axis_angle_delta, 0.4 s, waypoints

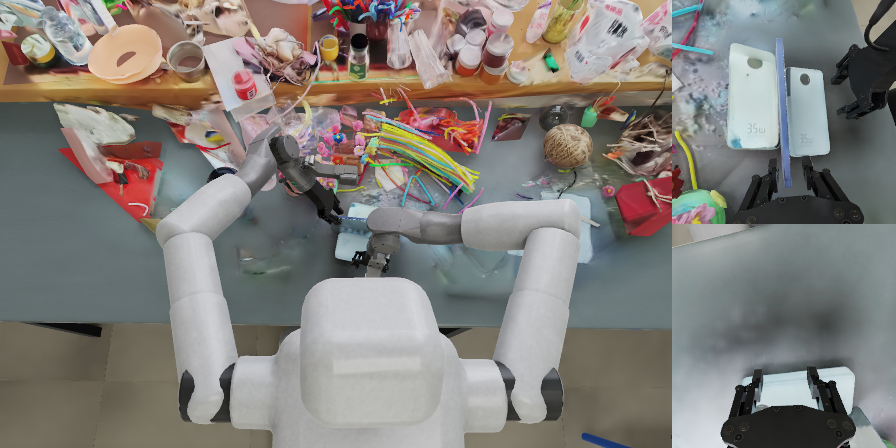R 301 -45 40, -6 11 -99, 21 97 9, 49. L 428 32 81, -35 -54 -76, -94 17 31, 27. Camera 5 47 1256, 32 -1 -95, 0 -100 1

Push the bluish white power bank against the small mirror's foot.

right position: -1.1 -2.1 1.3; rotation: 1.00 -0.06 0.05 4.7; gripper: 5.0
left position: 0.5 0.0 2.4; rotation: -0.99 -0.02 -0.13 0.7; gripper: 2.8
